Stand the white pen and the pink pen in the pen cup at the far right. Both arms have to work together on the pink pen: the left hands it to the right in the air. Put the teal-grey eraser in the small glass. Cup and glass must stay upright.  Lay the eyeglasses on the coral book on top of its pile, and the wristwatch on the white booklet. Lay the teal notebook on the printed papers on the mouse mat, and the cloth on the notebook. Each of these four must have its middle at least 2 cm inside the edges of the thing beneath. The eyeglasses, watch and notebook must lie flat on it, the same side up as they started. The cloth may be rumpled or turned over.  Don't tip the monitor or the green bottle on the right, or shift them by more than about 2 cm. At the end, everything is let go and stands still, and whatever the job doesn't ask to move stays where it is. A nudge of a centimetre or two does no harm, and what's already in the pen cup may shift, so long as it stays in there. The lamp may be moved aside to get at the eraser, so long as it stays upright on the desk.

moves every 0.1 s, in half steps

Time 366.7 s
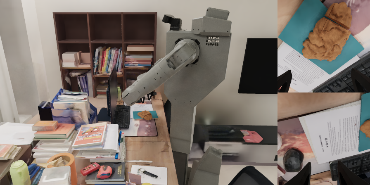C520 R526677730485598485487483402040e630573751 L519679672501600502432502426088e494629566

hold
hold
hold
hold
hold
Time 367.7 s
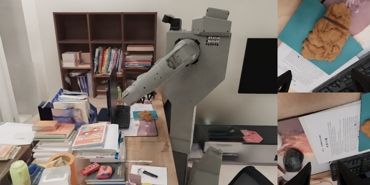C520 R526677730485598485487483402040e630573751 L519679672501600501433501426088e494629566

hold
hold
hold
hold
hold
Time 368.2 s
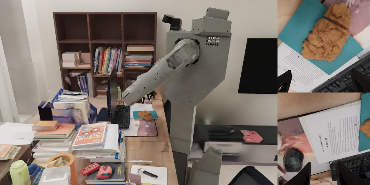C520 R526677730485598485487483402040e630573751 L519679672501600501433501426088e494629566

done
